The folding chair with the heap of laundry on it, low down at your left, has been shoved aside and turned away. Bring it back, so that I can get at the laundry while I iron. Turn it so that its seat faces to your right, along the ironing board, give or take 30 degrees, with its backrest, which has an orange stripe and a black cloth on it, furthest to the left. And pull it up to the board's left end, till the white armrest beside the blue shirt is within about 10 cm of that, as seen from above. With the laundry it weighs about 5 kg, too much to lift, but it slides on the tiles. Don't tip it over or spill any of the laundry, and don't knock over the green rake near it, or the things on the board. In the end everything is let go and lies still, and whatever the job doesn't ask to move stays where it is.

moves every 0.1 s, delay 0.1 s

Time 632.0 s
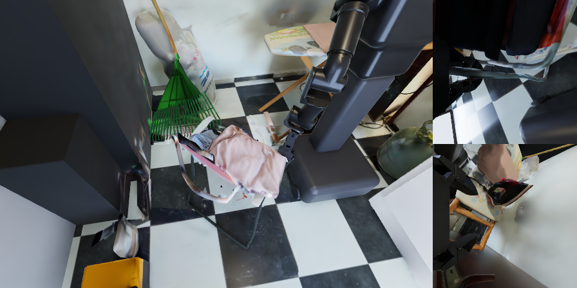C554 R806616565451558565579497562094e794620465 L582763394476587456588500453020e605627417

L504496478
L505496478
L505496477
L505496477
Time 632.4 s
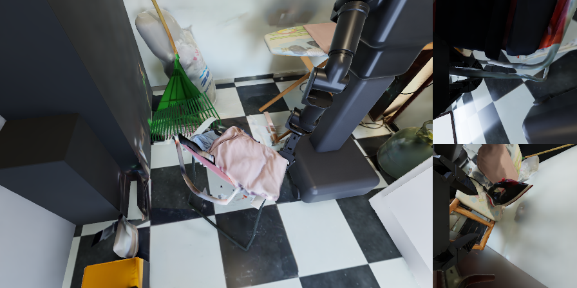C554 R806616565451558565579497562094e794620465 L583763390476587457588500452020e606626416

L504496477497500500490
L504496477
L505496477
L505496478
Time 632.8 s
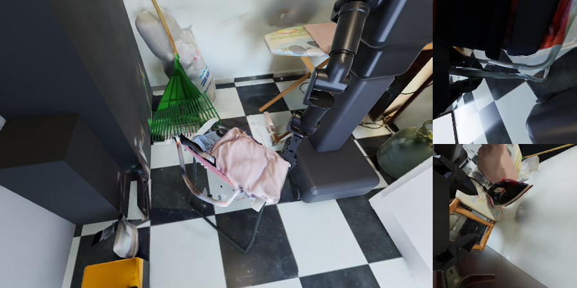C554 R806616565451558565579497562094e794620465 L584764386476587456587500451020e607626415

L505495477
L505495476497500500490
L505495475
L505495476498501500490
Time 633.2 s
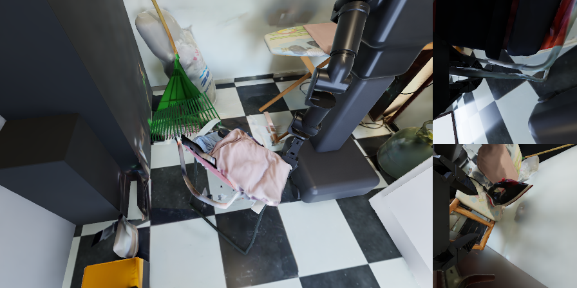C554 R806616565451558565579497562094e794620465 L585764383475587456587500451021e608626415

L505495476
L506494476
L506494475497500500490
L506494475497500500490
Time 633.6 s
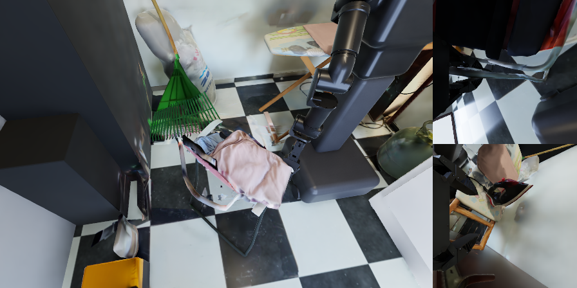C554 R806616565451558565579497562094e794620465 L586764379475587457586500450021e609626414

L505494475497500499490
L505494476497500499490
L505494475497500500490
L505494474497500500490
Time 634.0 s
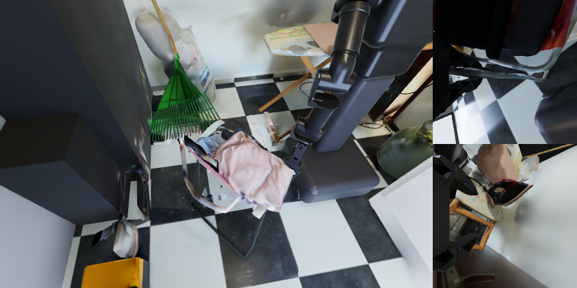C554 R806616565451558565579497562094e794620465 L587764376475587457586499449021e610626414

L506494475497500500490
L505494477
L504495481
L503495482
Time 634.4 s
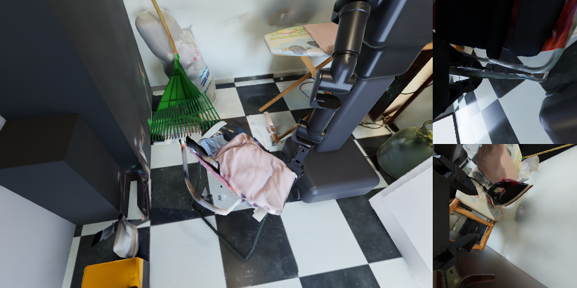C554 R806616565451558565579497562094e794620465 L588763371475587457586499448021e611626414

L503495482e497500501
L504495482e497500501
L503495481497501500490
L500500500500500500490
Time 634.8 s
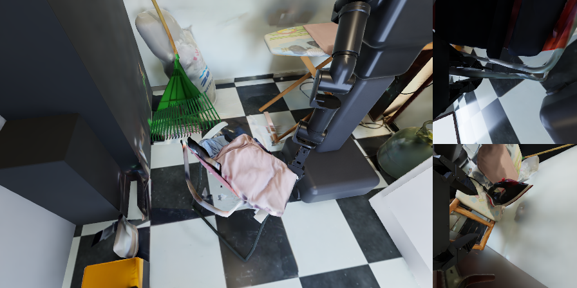C554 R806616565451558565579497562094e794620465 L590764370475587457586499448021e611627415

L500500500
L498500505
L497500503
L497500503
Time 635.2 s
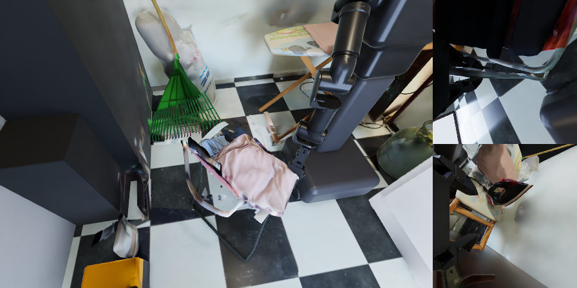C554 R806616565451558565579497562094e794620465 L590764370476587456586498449020e611627415

L497500501
L497500501
L497500501501501501525
L497500501501501501525
L498500501500501500522
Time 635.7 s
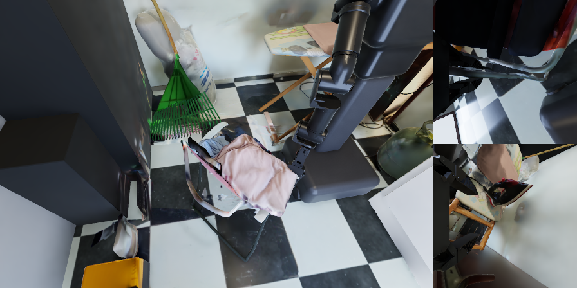C554 R806616565451558565579497562094e794620465 L589764370475586456586499449028e611627415

L502501501500500499509
hold
L499501502
L499501502
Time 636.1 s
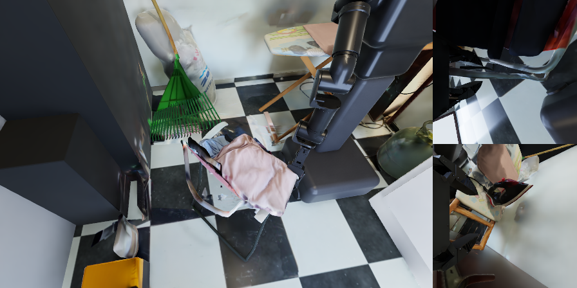C554 R806616565451558565579497562094e794620465 L589764370476586456586498449042e611625414

hold
L505483510
L510466518
L512454523502502500500
L511452526503504500500
L510456533504505500540
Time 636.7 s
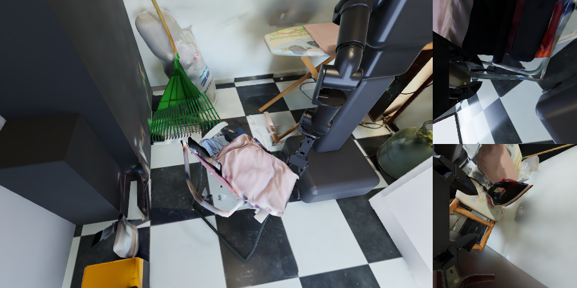C554 R806616565451558565579497562094e794620465 L591750378473587458584500446043e608614406

L506460538504504499540
L499470538504503499532
L495479534503503499515
L494483531503503499505
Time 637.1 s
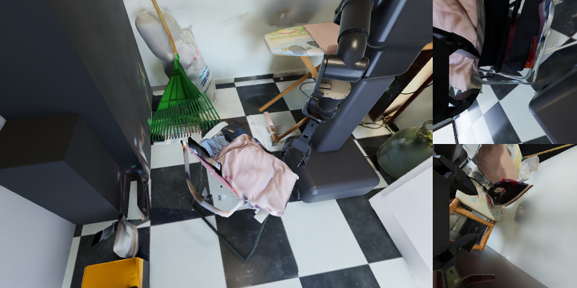C554 R806616565451558565579497562094e794620465 L591736393470588464581503441081e603602401

L497489519
L494492518502501500500
L489491523501502500500
L484491532502503500500
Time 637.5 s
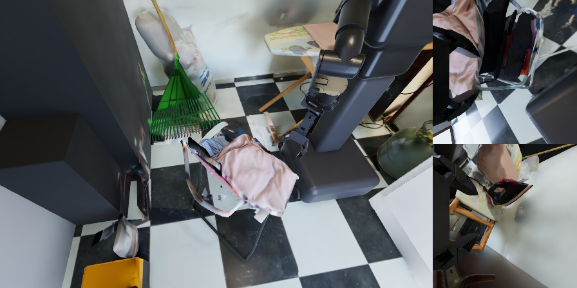C554 R806616565451558565579497562094e794620465 L587732402469589468579505438084e598599401

L492495521
L491497520502502499500
L485496524503502499500
L479495530503503500500
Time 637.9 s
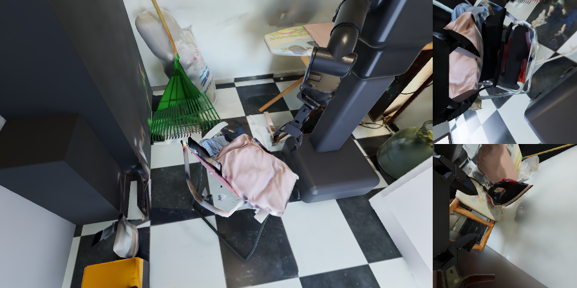C554 R806616565451558565579497562094e794620465 L581729412467590471576507435084e593599404

L489497517
L488499518502501499500
L483499523502502499500
L476498529503503500500
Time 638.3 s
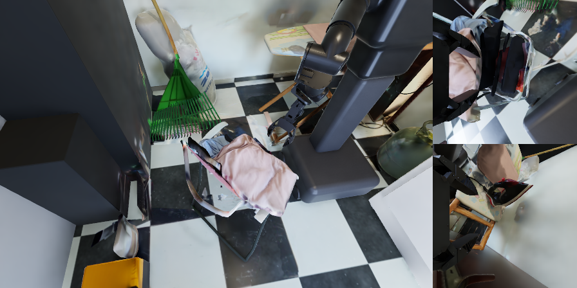C554 R806616565451558565579497562094e794620465 L574728420466591475574509433084e588598406

L488500518
L486500517502501499500
L482501520502502499500
L473500525502503501500
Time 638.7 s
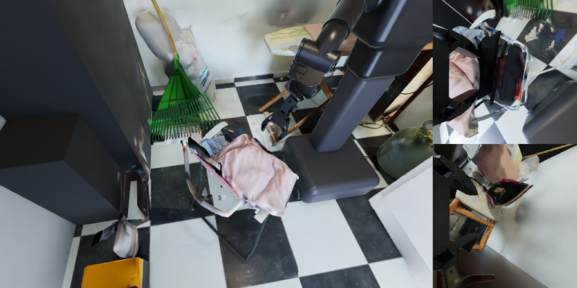C554 R806616565451558565579497562094e794620465 L566728429465591479571511431084e583598409

L485501514
L484501515502502499500
L480501517502502499500
L471500521502503500500
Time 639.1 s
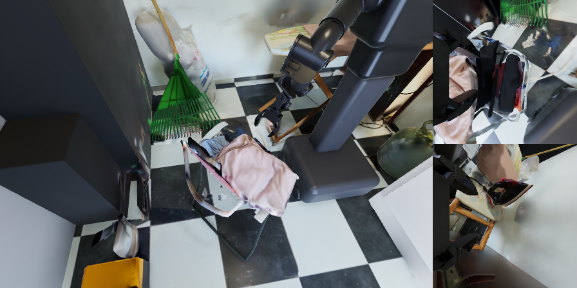C554 R806616565451558565579497562094e794620465 L558728437464592483568513428084e579598413

L484501513
L482501513501501500500
L478502516501502500500
L469501523502503501500
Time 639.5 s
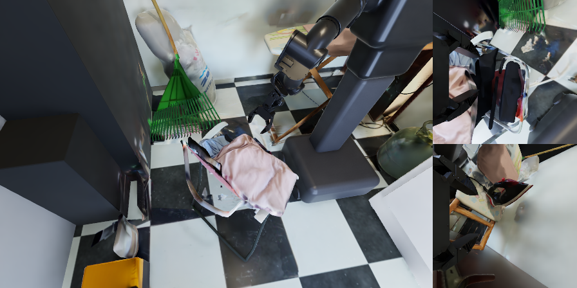C554 R806616565451558565579497562094e794620465 L549728443463592486566515426084e575597416

L482501513
L482502512502501500500
L478503515502502499500
L469501520502503500500
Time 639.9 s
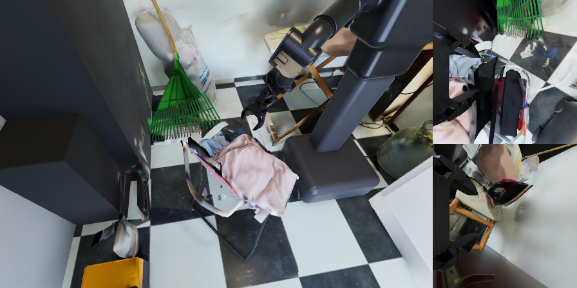C554 R806616565451558565579497562094e794620465 L540729450462592490563518424084e571598420

L481501512
L481501511501501500500
L477503515502502499500
L471502518502502500500
